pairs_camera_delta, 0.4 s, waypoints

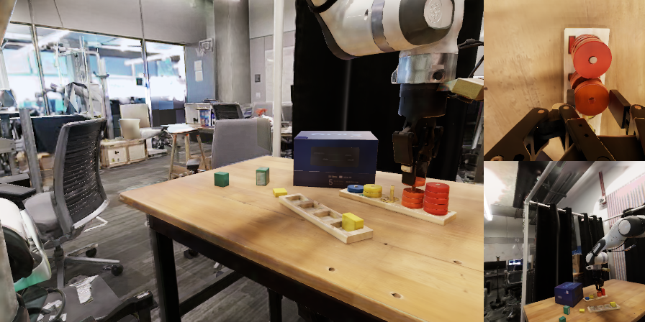R 324 29 566, 4 98 21, -81 15 -57, 36. Camera 224, -3 -98 -21

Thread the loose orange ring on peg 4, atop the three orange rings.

position x=+1 y=+0 z=+0 rotation rx=-0.3 ry=-0.5 rz=+0.7 grip=-36
